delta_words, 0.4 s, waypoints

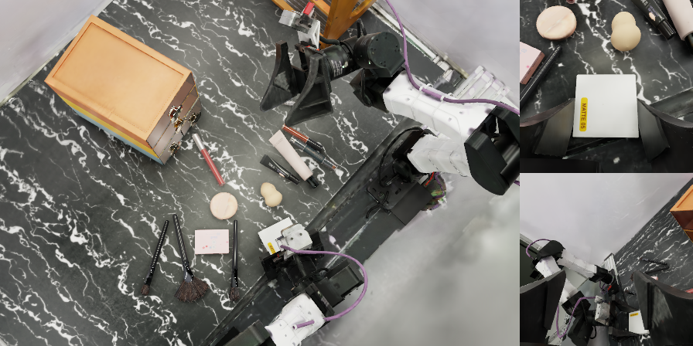R 30 938 310, -87 -18 -45, -42 74 52, 90. L 48 1245 109, -40 45 80, 89 0 45, 76. Camera 1264, 0 98 20, 100 0 0

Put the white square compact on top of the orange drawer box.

R right 0 L left 6 up 76 away 8 tipnear 2 close 13
